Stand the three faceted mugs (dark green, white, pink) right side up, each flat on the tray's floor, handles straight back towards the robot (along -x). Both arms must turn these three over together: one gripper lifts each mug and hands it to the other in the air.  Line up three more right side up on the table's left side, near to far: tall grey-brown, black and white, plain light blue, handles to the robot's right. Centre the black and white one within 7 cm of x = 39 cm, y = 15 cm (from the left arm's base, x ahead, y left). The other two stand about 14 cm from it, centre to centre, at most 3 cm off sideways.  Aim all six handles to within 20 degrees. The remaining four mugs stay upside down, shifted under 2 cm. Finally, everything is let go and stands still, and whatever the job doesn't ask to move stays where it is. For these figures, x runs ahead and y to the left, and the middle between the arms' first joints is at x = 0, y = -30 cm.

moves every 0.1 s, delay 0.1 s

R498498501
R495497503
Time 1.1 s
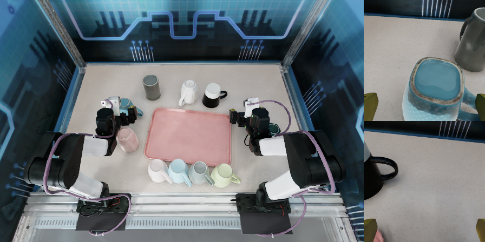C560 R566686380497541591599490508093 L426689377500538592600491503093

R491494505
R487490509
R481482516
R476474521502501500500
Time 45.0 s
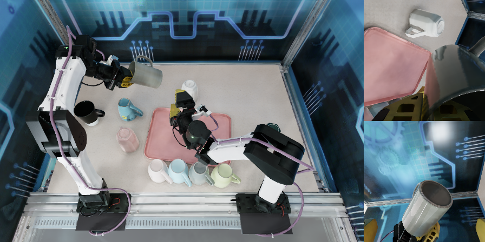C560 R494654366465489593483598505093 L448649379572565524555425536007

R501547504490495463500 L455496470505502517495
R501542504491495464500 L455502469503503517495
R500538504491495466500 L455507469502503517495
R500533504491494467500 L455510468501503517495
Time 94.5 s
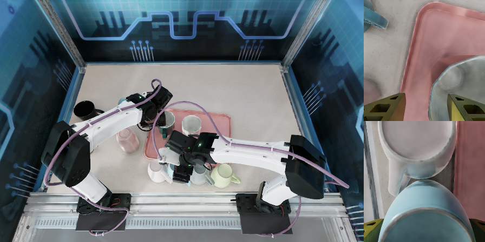C560 R487687310464593501506502600075 L465685356496593536599498515040

R500447499501499503490 L496448478509498481500
R501442499501499503490 L498461477509498476500
R501434499501500505490 L500479479506499477521
R503431500500501505490 L506483487506500476521
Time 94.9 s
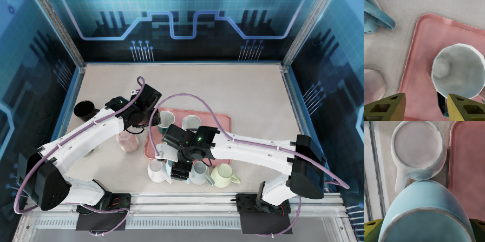C560 R486678310465594500506502600075 L463673349508589545597483516045

R505433499500501506490 L510480495508500477510
R508432503497504509490 L511477498510500475500
R511434505494507511490 L512475498511500475500
R513436507493509512490 L511474499511500475500
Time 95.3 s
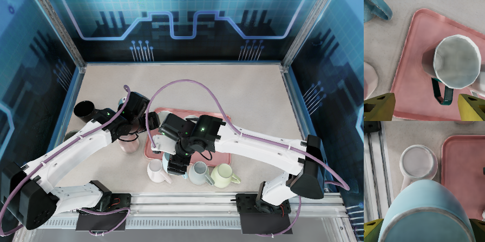C560 R484665312462592501509502600075 L462673346520585549593468518060

R512434509491510516490 L512472499512501473500
R511433508488511520490 L512471499513501471500
R509438509485512522490 L512470498514501469500
R507443508484512523490 L513467498515501468500
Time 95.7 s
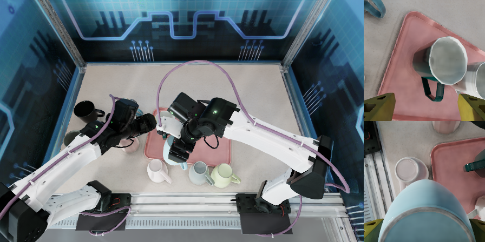C560 R487654320453588500522512597075 L461672344533576556584450519060

R503451506483510524490 L514464500516502467500
R499456506483509524490 L514462500517502467500
R495459508484509526490 L514459501518503467500
R492462510484509527490 L514457500519503467500
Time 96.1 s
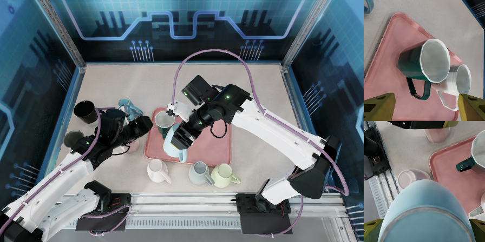C560 R490649328442581493536533588075 L461671342547561564569429517060

R491466511484509527490 L513453500519503467500
R491465512484509528490 L512451499520504467500
R490463514485509528490 L510448500520504467500
R490461515485508528490 L509446499521504467500
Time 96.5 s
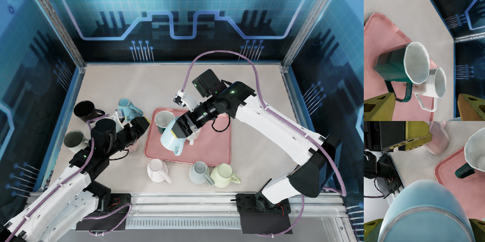C560 R491650336429570490543554573075 L462668342557540572548413511060

R490459516486508528490 L510443498521505468500
R490459517486507528490 L510440497521505470500
R491462518485507528490 L509440498520506473500
R492462519484506527490 L508443498519506477500
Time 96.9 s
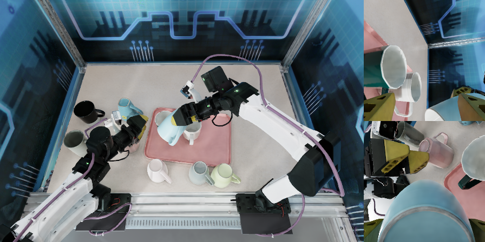C560 R491649343417556491542572555075 L464662343562519576525403504060

R492463521484506527490 L507452497516506483500
R492463522484505526490 L506462495513505489500
R493463522484504526490 L505469493511505493500
R493461522484503525490 L504474493510505495500
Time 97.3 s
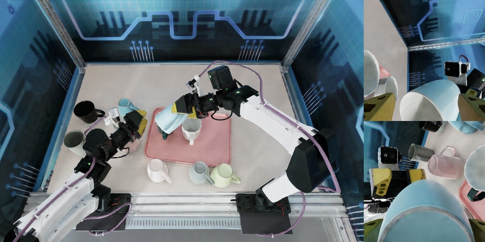C560 R491649352408540494536588532075 L465655345564504577511401496060

R493459521485502524490 L504477493509505496500
R493458518487501522490 L504478493509505497500
R494458512491499520490 L503482494508504498500
R494459508494498518490 L502487496506503498500
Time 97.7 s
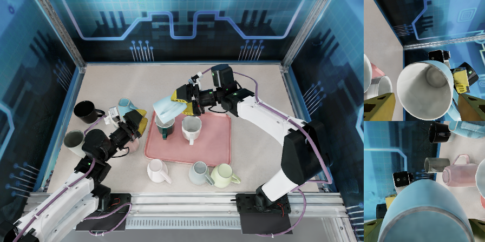C560 R489649360403525497524597507075 L465652344566500575509401492060

R495461505496497516490 L501490497504502499500
R495464504497497514490 L500494498
R496466504498498513490 L500497499
R498469501501497511490
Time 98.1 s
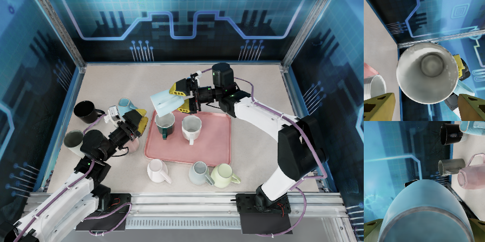C560 R487647363401515498515599494075 L466650343568496574507401488060

R497470500502497510490
R496470499502497510490
R496471498502497510490
R498473497504497508490
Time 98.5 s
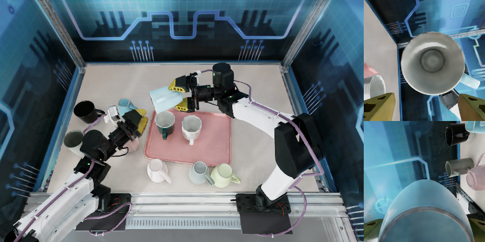C560 R486646365400510499510599486075 L466649343568496573507401488060

R499474496506496507490
R499474495508496506490
R499475494509496506490
R500475494509496505490
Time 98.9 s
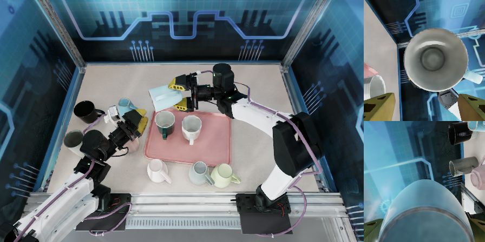C560 R486645365400508499508598483075 L466649343568496573507401488060

R500477495509496505490
R500480496507497504490
R500482498506499503490
R500485499505500502490
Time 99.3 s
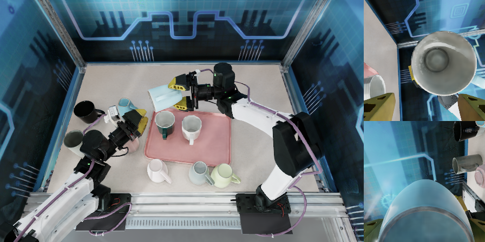C560 R485643364400505496505599486075 L466649343568496573507401488060

R500488500504500502490
R501491499503501501490
R501493499
R501495499
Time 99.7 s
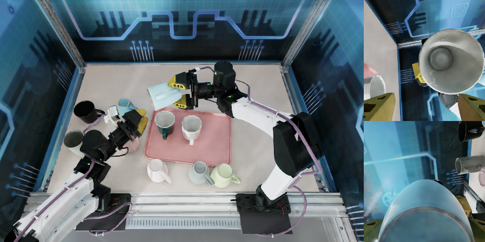C560 R485641364400503496504599489075 L466649343568496573507401488060

R501496499
R500498500
hold
R500502502
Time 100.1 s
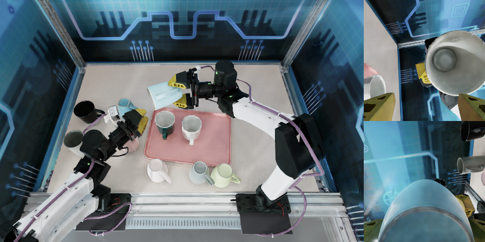C560 R485639364400503495503600491075 L466649343568496573507401488060

R500502502
R500502502
R500502502
R500502502
R500502501
R500502501
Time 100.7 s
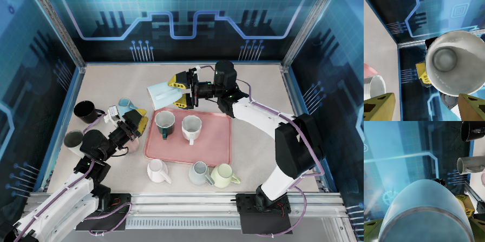C560 R485639364400503496503600491075 L466649343568496573507401488060

R500502501
hold
hold
hold
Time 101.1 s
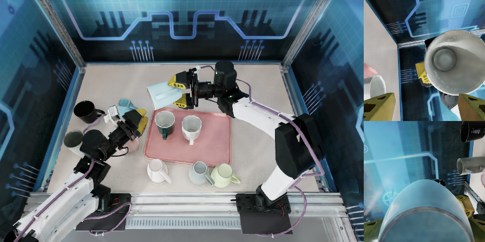C560 R485639364400503496503600491075 L466649343568496573507401488060

hold
hold
L503499505
L506499510
L511499519501501500500
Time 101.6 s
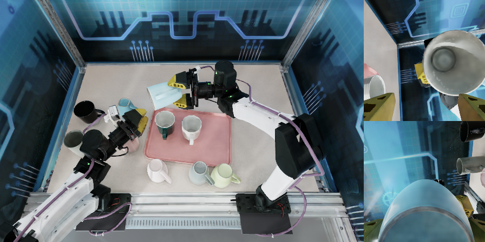C560 R485639364400503496503599491075 L466649343568496573507401488060

L514499525502502499500
L511494519504502498500
L512487514507502497500
L512480510509502496500
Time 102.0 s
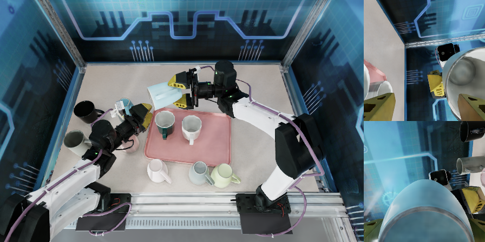C560 R485639364400503496503599491075 L469654351568503573510401494060

L513482511508501497500
L510488507506501497500
L508490506505500498500
L506492507504499498500
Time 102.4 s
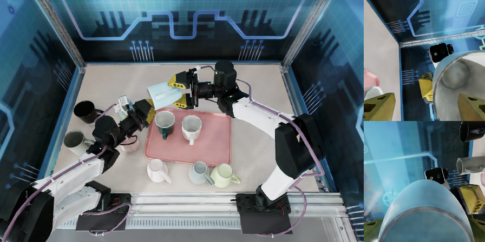C560 R485639364400503496503599491075 L473651353570499572508401490060

L507493508504499498500
L505494507503499498500
L505495508503499498500
L506494508503498498500
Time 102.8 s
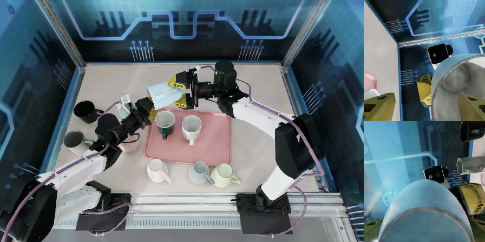C560 R485639364400503496503599491075 L475650355570498571508401490060

L506495507503498498500
L503495505503499498500
L500495504503498498500
L500495503503499499500
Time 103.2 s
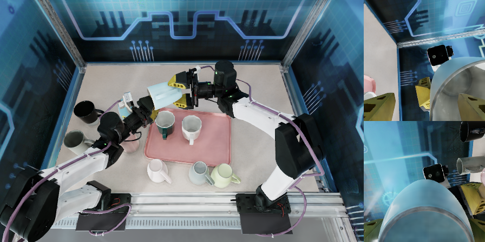C560 R485639364400503496503599491075 L476650356570498571508401489060

L500496503503499499500
L500497503502499499460
L500497502502499499460
L500499501501499499460
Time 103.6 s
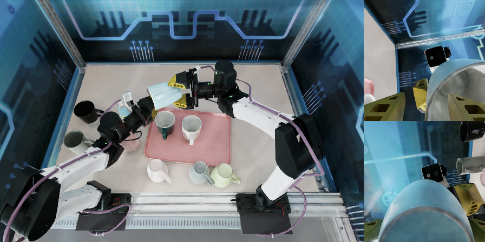C560 R485639364400503496504599490075 L476648357570495572507401487031

L500506500499499501479
L501505499500500501490
R500500500493500500490 L501503498501500502492
R500500500492500500490 L501503498502501502493
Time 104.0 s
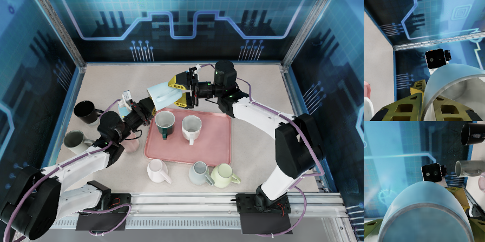C560 R485639364400503496503600498075 L476648358569495573505401488008

R500500500491500500490 L501503498502501502493
R500500500492500500490 L501503498
R500500500492500500490 L501503498
R500501500492500500490 L501503498
R500501500492500500490 L501503498
R500501500492500499490 L501503498
R500501500492500499490 L501504498
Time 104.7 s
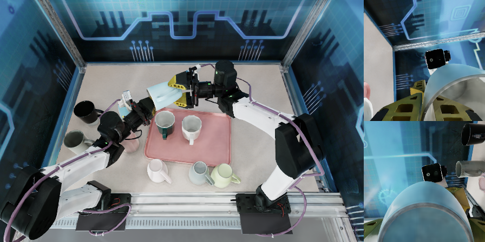C560 R485638364400503496503600498075 L476648358568494573505401488008

R500502500492500499490 L501504498
R500502500493500499490 L501504498
R500502500493500499490 L501505498
R500502500493500499490 L501505498501500503493
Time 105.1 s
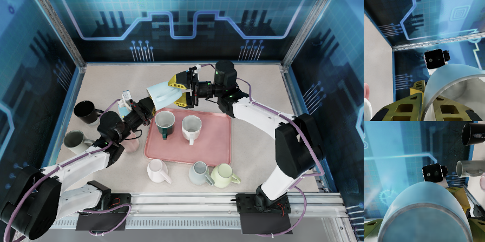C560 R485638364400502496503600497075 L476647358568494573504401488008

R500502500494500499490 L501505498501500503493
R500502500494500499490 L501505498501500503493
R499502500495500499490 L500505498501501503493
R499502500495500499490 L501505498501501503493
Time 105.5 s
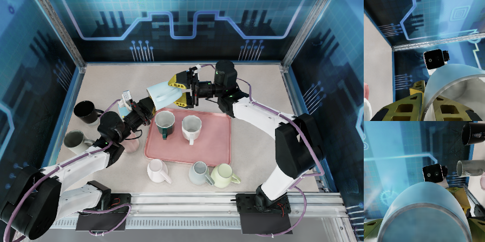C560 R486638364400502496503600496075 L476647358568494573504401488008

R499502500495500499519 L501505498501501503493
R499502499495500499519 L501505498501501503493
R500503499499499499515 L500504498
R500504498510499500500 L500501499497501498494
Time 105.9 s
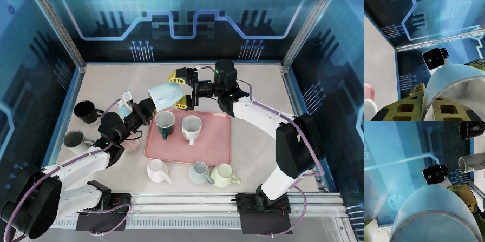C560 R486639365400503497504598480093 L476649358568495573509402484008

R500502498515498501500 L500500500496501497494
R500502498516498501500 L499500500496501496494
R506502498516498501500 L493500499496501496494
R513501499516498501500 L486500499496500497494
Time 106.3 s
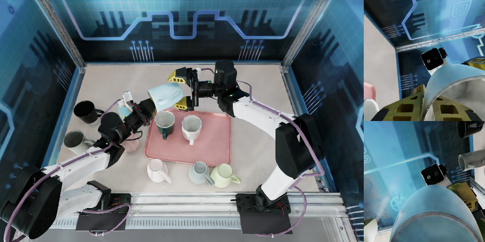C560 R486639364400504497504597477093 L476649358569495572509402484008

R524501500515499501500 L475501499497500498494
R533501501514500501500 L465499499
R539501498518502501500 L461497504497499502494
R539502492522503500500 L464492508498499505494
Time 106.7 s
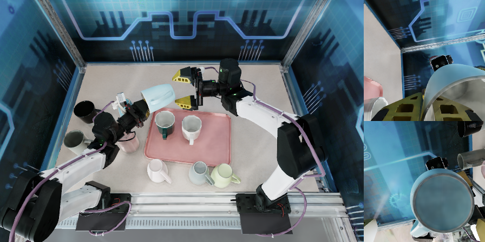C560 R491639365400503496504598480093 L468653359567500574510401490008

R527506486527504499500 L468487514497499509494
R518509485530505497500 L471482520498499512494
R511513486531506496500 L471475524498499514494
R508516490532508495500 L470477525498499516494
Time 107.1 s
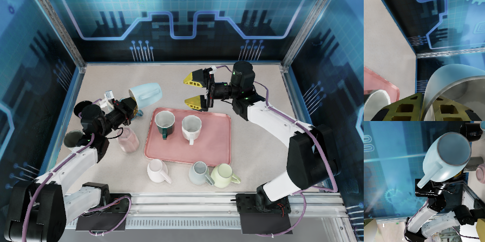C560 R499636362400502499502600496093 L455656364562513577519402501008

R506517492531510494500 L470487525494498517494
R505518493531511494500 L469496525491498517494
R503518493531511493500 L468499524490498517494
R503517494531511493500 L466497523490498518494
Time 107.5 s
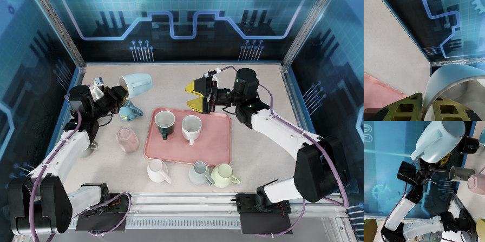C560 R500636358400503506504598518093 L444653373555528578534407510008

R503516496531511493467 L465493522491498518494
R504516496531511493467 L464492522492498519494
R504514497531510492484 L462493522491497519494
R504512497532510492500 L460496521490497519494
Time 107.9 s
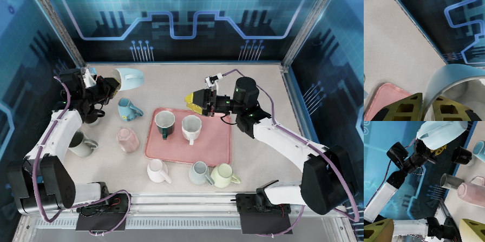C560 R500638354401505513509593535061 L433654381547546575549415521008

R504510497532510493500 L458498519489497520494
R504512496531510492500 L457498518489497520494
R505511497531510492500 L456499516488497520494
R505509498532510493500 L456501514487497520494
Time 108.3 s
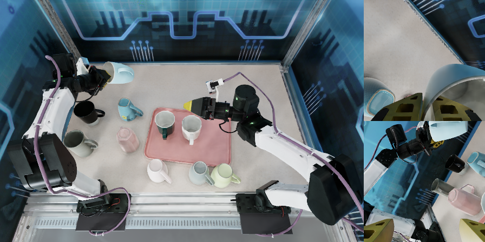C560 R500638350402506519515585550061 L421655389535562570562428532007

R506508499532510493500 L456504511486497520494
R505508499531510493500 L455506509486498520494
R505506499531510492500 L455509507485498519494
R506505498531510492500 L454510506485498519494
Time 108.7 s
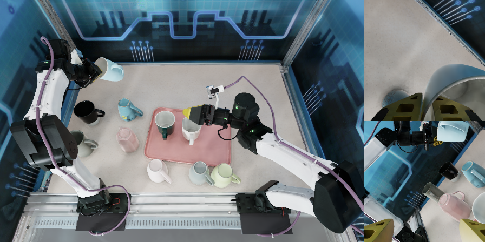C560 R500639347403506525521575563061 L408657396521575562573446541007

R507505499530510492500 L454512504484498520494
R507506499529510493500 L455513503484498520494
R507506500529510492500 L456514501484498520494
R507506500528510492500 L455516499483498519494
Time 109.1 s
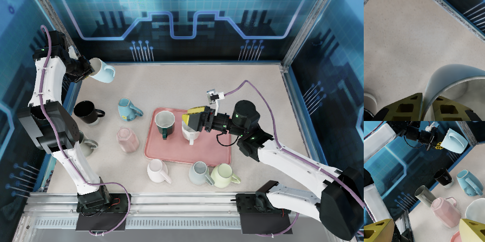C560 R500639343405504531526563573061 L395662401506585552581466547007

R508504501527509493500 L456518497484498519494
R508504501525508493500 L458518495485498518494
R507504503522508494500 L467514491487498514494
R507504503520507494500 L474511491489498511494
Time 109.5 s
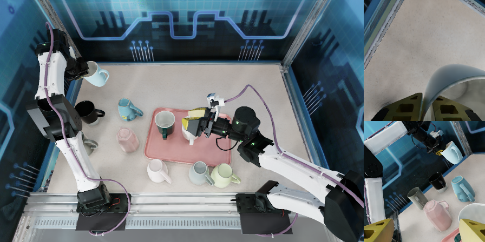C560 R501639341406503535531552580061 L384670404492591541585485550007

R507504503518506494500 L478508491492498509494
R507504502517506494500 L481507492493498508494
R506504502516506495500 L482507493494498507494
R506505502516505495500 L483506493495497506494
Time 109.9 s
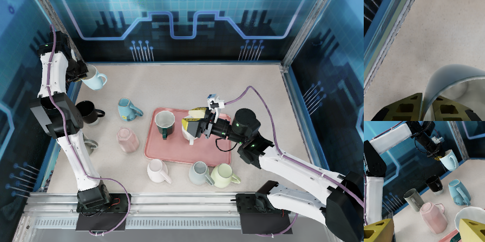C560 R501638341407502537533547582061 L381674404486593535586494550007

R506506503515505495500 L485505494496497505494
R507505503515505495500 L487503494497497505494
R506505502515505495500 L488505495498497504494
R505503501514504495500 L489508495498498504494
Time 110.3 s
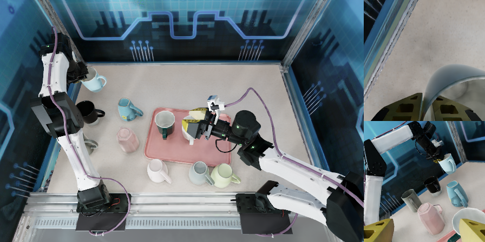C560 R501639340408501539535544583061 L379676404484593533586497551007

R503500501512503496500 L489508495498498503494
R502499501510502496500 L489502496499498503494
R502500501509502497500 L489496497500497504494
R502501501508501496500 L489495497500497504494
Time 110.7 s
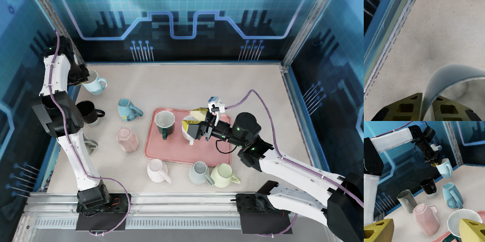C560 R502639340409500541537539584061 L379679403484594532586498550007

R502501500507501497500 L490496496499497503494
R501500500506500498500 L490496495499497503494
R501500500504500498500 L490496495499497503494
L491496495499498503494
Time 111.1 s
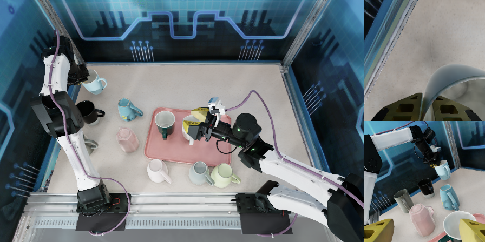C560 R502639340409500541539533586061 L379679404483593532586499551007

L493496496
L497497497
L500497498
L501497499
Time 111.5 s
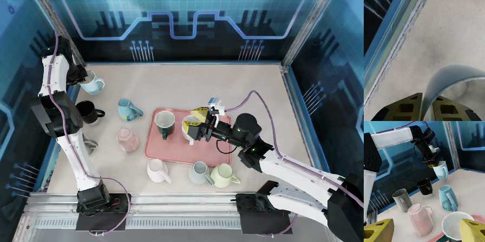C560 R502639340409500541539531587061 L376679403480593531585501552007

L502497499
L502497499
L502497499
L502497499
L502497499
L502497499
L502497500
L501497500
L501497500
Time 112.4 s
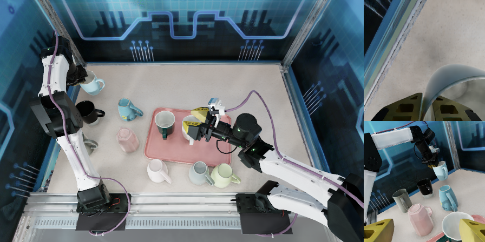C560 R502639340409500541539531587061 L376679402480593530585501552007

L500497501
L500497501
L500502501501499500494
L501508501501498500494
L501518499501495500494
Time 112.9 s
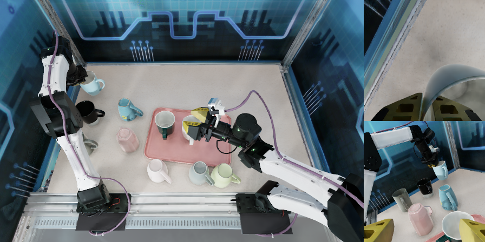C560 R502639340409500541539532586061 L376679402480593530585501552007

L500527498501492500494
L499528500502492500494
L499522505505494501494
L499514509507496502494
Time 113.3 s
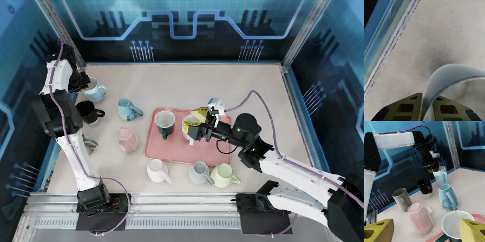C560 R502639340409501541539532586061 L377689399481595524583503555007

L499511509507497502494
L499506509507497502494
L500507508506497502494
L501506506504497501494
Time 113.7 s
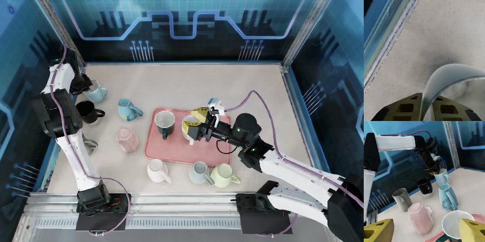C560 R502639340409501541539532586061 L376693400480594527583502556007

L501506504503498501494
L501507504503498501494
L501507503502498501494
L501507502502498500534
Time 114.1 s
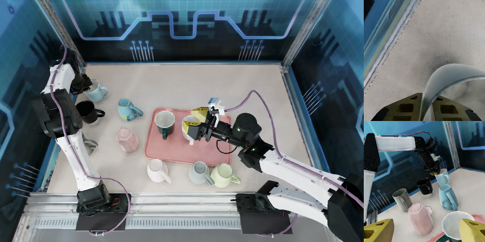C560 R502639340409500541539532586061 L376693401479594528582501557007

L502507502502498500534
L502507500501498500523
L502506497
L501503497
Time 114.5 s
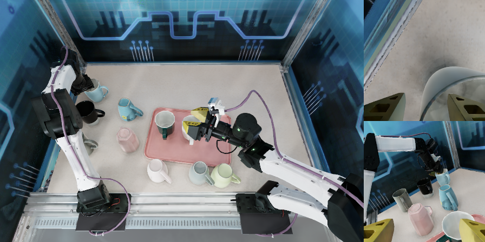C560 R502639340409500541539532586061 L376694402478593531582500558040

L499501497
L500497497
L501494496
L501488495
